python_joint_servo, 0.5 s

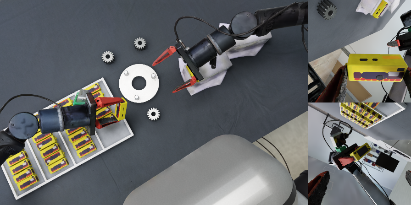R joints 18 118 -60 51 -27 72, 361 -128 211, 4 95 -32, -89 -12 -45, 85. L joints -23 142 -76 -46 44 -51, 357 31 193, -31 -86 -41, 47 -51 72, 60. Camera 217 8 919, 15 -10 -98, -55 -84 0
right.servo_j([0.322, 2.056, -1.054, 0.899, -0.474, 1.253])
right.gripper.move(0.085)
left.servo_j([-0.401, 2.472, -1.334, -0.805, 0.772, -0.886])
left.gripper.move(0.060)

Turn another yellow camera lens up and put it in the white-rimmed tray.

right.servo_j([0.342, 2.004, -0.999, 0.580, -0.474, 1.647])
right.gripper.move(0.086)
left.servo_j([-0.438, 2.508, -1.339, -0.589, 0.878, -1.029])
left.gripper.move(0.047)
